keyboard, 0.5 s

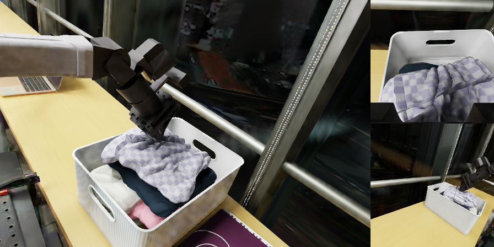R -10 339 510, 48 73 49, 71 0 -70, 31. Camera 551, 10 48 87, 98 -21 0

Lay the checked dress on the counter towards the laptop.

> f1 x31
